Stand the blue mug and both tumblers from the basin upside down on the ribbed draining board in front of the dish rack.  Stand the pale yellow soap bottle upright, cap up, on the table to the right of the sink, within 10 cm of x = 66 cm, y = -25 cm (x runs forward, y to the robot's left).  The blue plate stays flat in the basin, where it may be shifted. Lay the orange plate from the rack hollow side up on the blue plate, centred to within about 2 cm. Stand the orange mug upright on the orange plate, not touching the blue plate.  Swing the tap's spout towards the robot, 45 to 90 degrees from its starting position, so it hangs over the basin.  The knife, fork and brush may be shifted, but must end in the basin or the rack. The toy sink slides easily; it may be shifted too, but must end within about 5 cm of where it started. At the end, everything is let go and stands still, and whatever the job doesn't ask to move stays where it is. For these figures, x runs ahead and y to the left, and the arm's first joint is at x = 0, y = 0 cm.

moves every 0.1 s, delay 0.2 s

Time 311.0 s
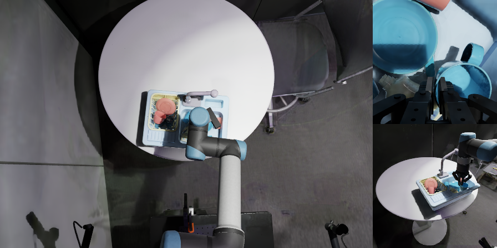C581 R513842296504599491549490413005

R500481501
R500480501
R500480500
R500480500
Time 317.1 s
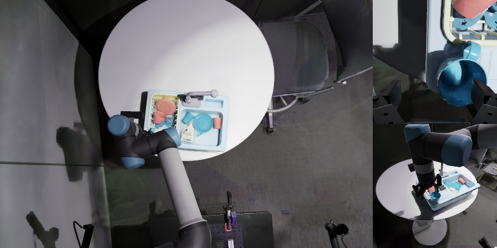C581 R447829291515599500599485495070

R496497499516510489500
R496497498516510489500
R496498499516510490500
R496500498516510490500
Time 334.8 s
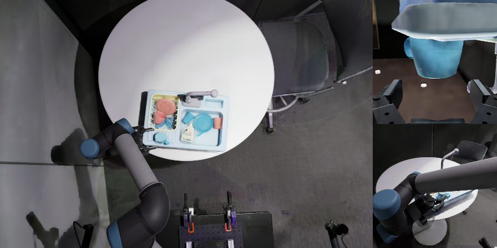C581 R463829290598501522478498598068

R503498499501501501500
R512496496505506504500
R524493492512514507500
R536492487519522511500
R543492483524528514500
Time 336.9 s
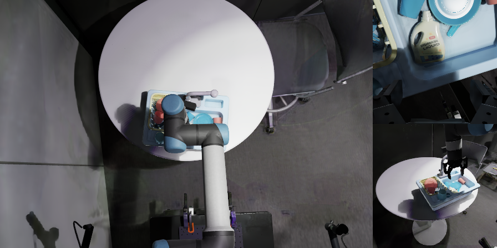C581 R495819295513597481593481469068

hold
hold
hold
hold
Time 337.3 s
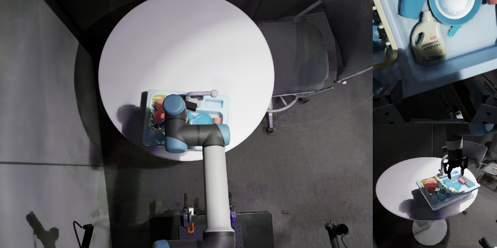C581 R495819295512597481593482468068

R500503502501501500500
R501509507503503502500
R502518514507506505500
R504527519510508508500
R506533523512510509500
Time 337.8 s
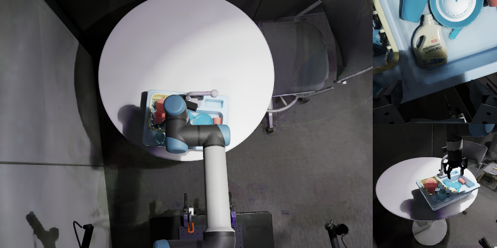C581 R496821297510598483593484466068

R508534525514511511500
R509534525515512512500
R509531523516511512500
R510526519515510511500
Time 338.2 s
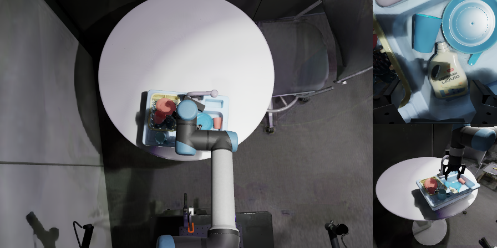C581 R498832305497600499588502453068

R509521515514509510500
R508517511512508509500
R506513508509506506500
R505509504505503504500
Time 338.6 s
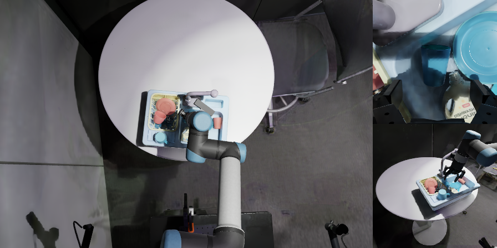C581 R501839312484597520580524445068

R502506501
R500505500
R500504500
R500504500
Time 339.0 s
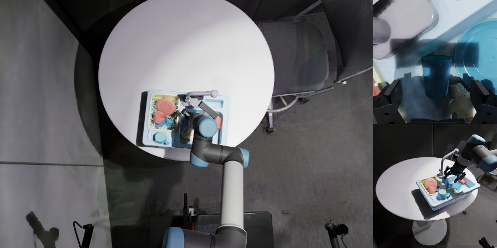C581 R503841314481594528577532444068

hold
hold
hold
hold
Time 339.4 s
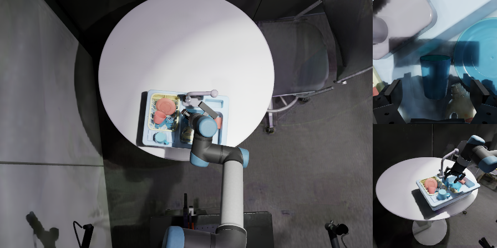C581 R503842314481594527577532444068

hold
R499503502500500500476
R498507503500500500476
R498508503500500500477
R499508503500500500493
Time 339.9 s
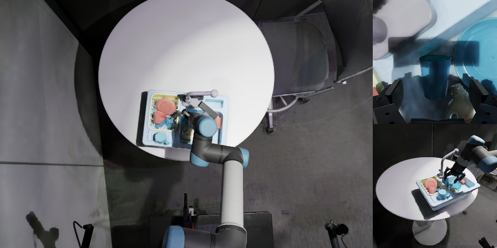C581 R502843314480594527576532444058

R499507503
R498507503
R498505502
R499505502
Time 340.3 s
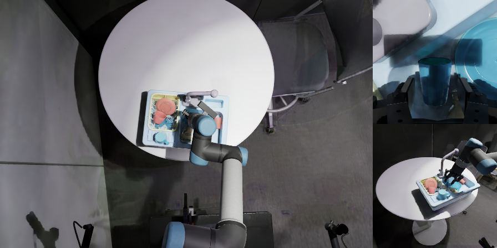C581 R502846315480594527576532444043

R499505502
R499505502
R499504502
R499503502
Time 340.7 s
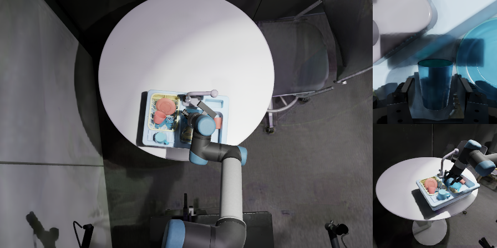C581 R502848316480594527576532444043

R499503501
R499502501
R499502501
R499502501
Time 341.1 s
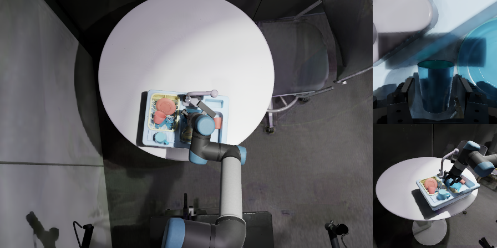C581 R501849316480594527576532444043

R499503501
R500502501
R500502501
R500502501
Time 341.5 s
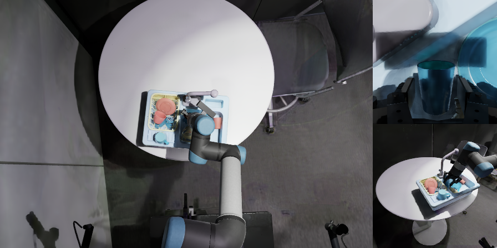C581 R501850316480594527576532444043

R499503501
R499503501
R499502501
R500502501
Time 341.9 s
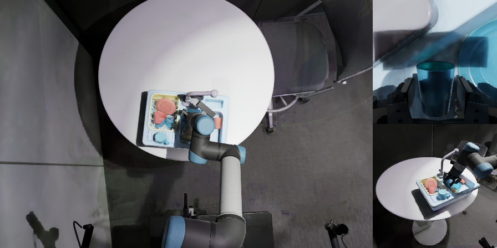C581 R501851317480594527576532444043

R500502501
hold
hold
hold
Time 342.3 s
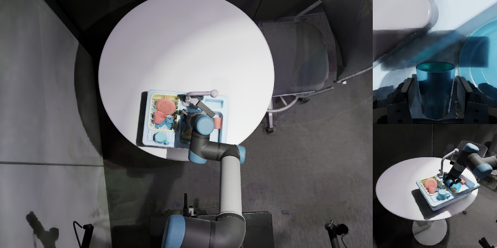C581 R501852317480594527576532444043

hold
R500500501500500500460
R500500500500500500460
R500500500500500500460
R500500499500500500464
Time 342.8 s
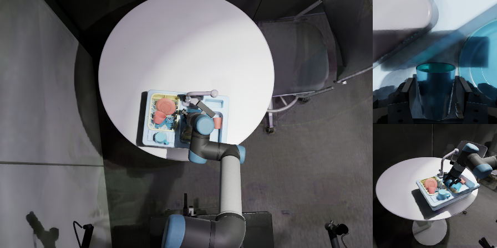C581 R501852317480594527576532444039

R500500500500500500464
R500500500500500500464
hold
hold
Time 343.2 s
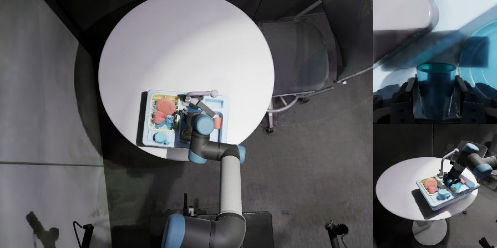C581 R501852317480594527576532444036

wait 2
R500495498
R501491497
R502487496
R503486496
R503485497
R503485497
R502484498
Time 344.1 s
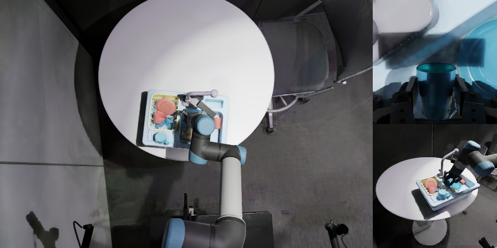C581 R501848316480594527576532444036

R502483499
R502488500
R502493501
R501496501
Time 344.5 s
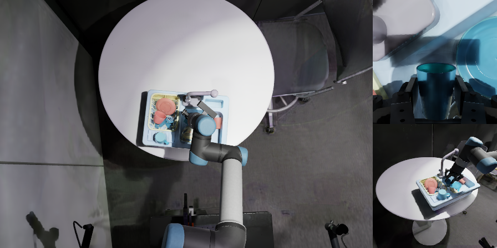C581 R502844315480595526576531444036

R501496501
R500497501
hold
hold
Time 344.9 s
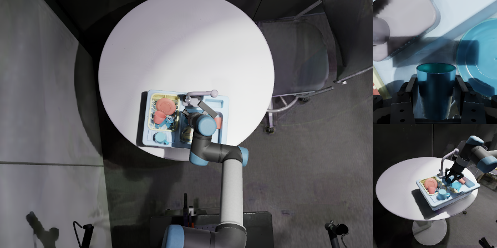C581 R502843315480594527576532444036

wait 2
R496496498496495497490
R492492496492491494490
R489489495490487491490
R489490495490488491490
R489491495490488490490
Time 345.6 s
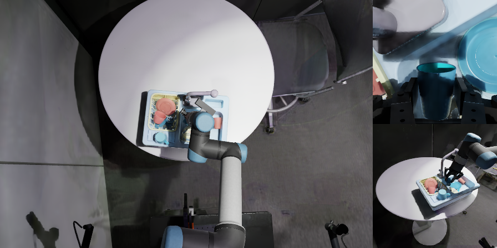C581 R500841314483597520582525448036

R490492495490488491490
R490493494490487491490
R490494494490487491490
R489493494490488490490
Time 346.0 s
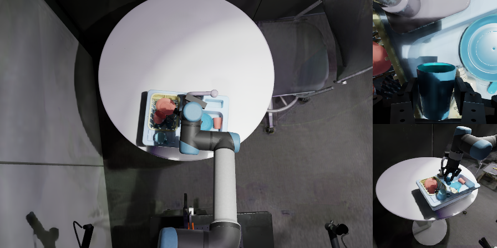C581 R497836312493600506591509459036

R489493495490488491490
R489493495489488491490
R489494495489487491490
R489493494489487490490
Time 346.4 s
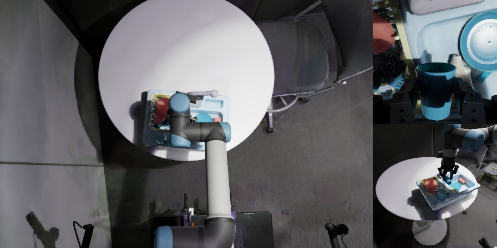C581 R493832310504600494596494473036

R489493494490487491490
R489493495490488491490
R489494495489488491490
R489494495489487490490
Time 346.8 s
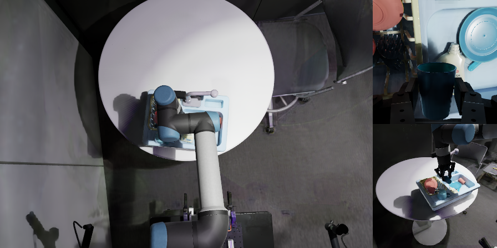C581 R489828308518597483598480491036

R489494495489487490490
R489494495489487490490
R489494495488487490490
R488495495488486489490
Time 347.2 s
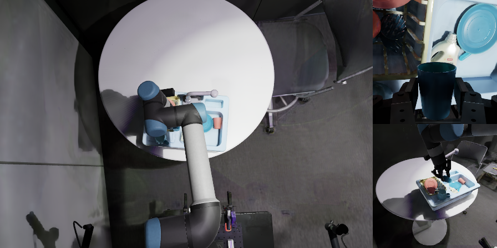C581 R485824306533591475594469509036

R488496495488485489490
R487496495488485489490
R487496495488485489490
R487497495487485489490
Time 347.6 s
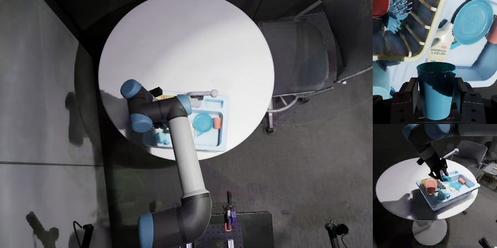C581 R481821304549581469586459530036

R487498495487485489490
R487499495487485489490
R486499495487484488490
R486500495487484488490
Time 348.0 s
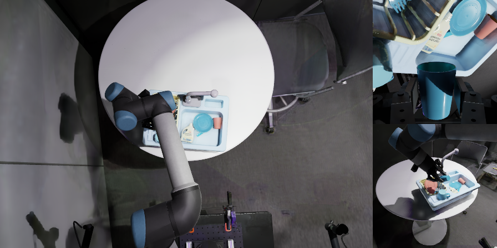C581 R477818302566569469572455552036

R486500496487484488490
R487501496487485488490
R486501496487484488490
R486502495487484488490
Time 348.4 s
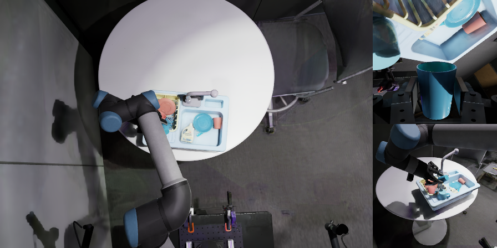C581 R472816300580553473553455572036

R485502495487484489490
R486503496487485488490
R486503496487485488490
R486504496487484488490
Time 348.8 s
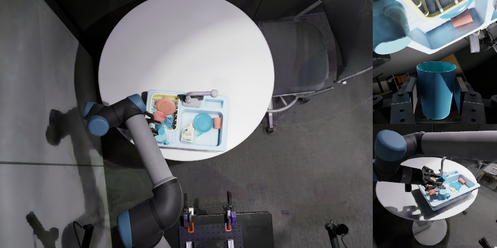C581 R467816298591537483531461587036

R485504496487484489490
R485504496486484488490
R485504496486485488490
R486505495486485488490
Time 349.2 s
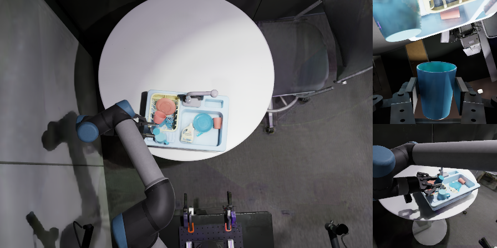C581 R462815296598522497509473596036

R486506495487484488490
R486506495487484488490
R486506496488485489490
R490511497491490492490
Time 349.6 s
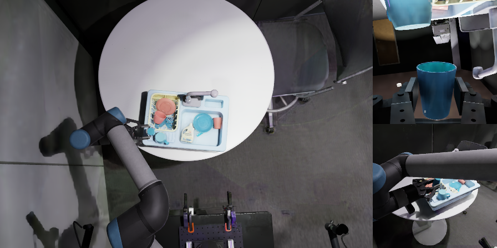C581 R457815294599508514487489598036

R494516498495495495490
R498521499498498498490
R499521500
R499522500
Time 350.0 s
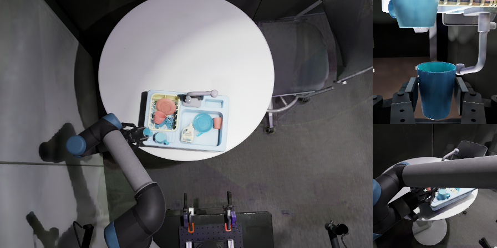C581 R454817293597501525475499597036

R499520500
R500516499
R500515499
R500515500
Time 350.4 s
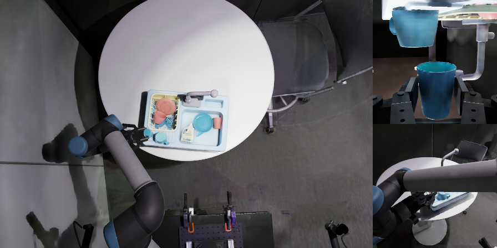C581 R454823294597501525475499597036

R499517500
R500516500
R500515499
R500514499
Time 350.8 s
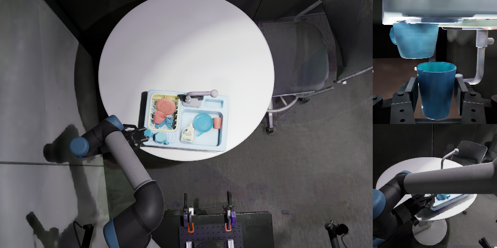C581 R454826294597501525475499597036

R500513500
R500512500
R500512499
R500512499
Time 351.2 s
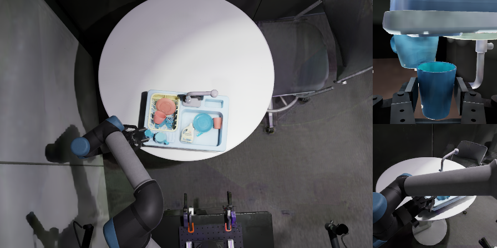C581 R454829294597501525475499597036

R500511499
R500510500
R500510500
R500510499
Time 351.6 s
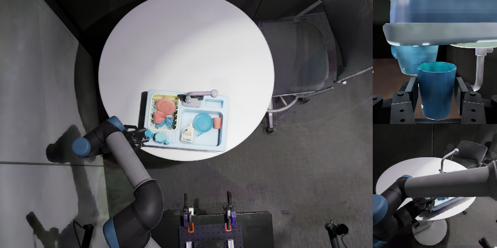C581 R454831294597501525475499597036

R500509499
R500509499
R500508500
R500508500
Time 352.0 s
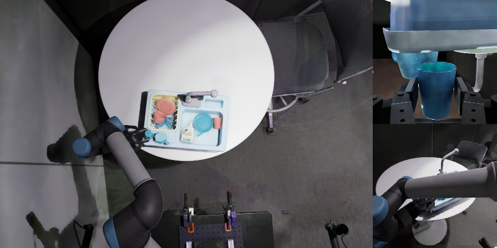C581 R454832293597501525475499597036

R500508499
R500509499
R500509500
R500509500
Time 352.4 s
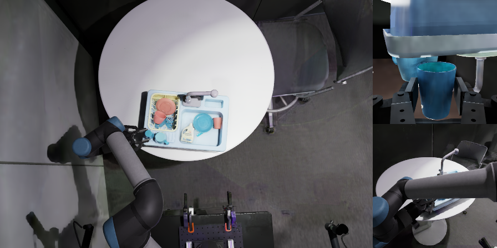C581 R454833293597501525475499597036

R500508500
R500508499
R500508499
R500508500
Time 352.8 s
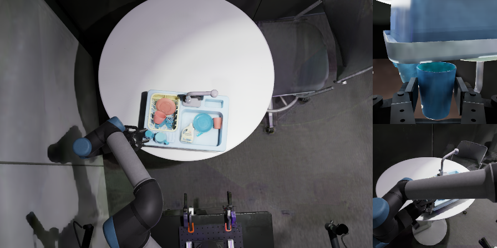C581 R453834294597501525475500597036

R500507500
R500506500
R500505499
R500505499
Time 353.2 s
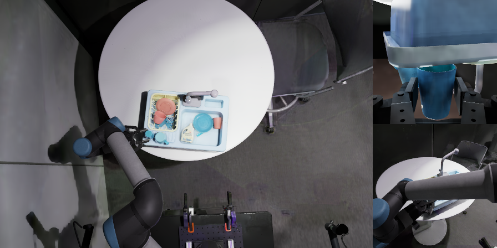C581 R453835294597501525475500597036

R500504500
R500503500
hold
hold
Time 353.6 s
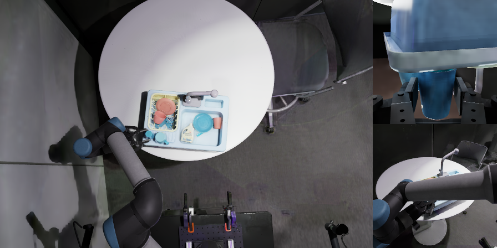C581 R454836293597501526474500597036

hold
hold
R500500500500500500515
R500500500500500500515
R500500500500500500515
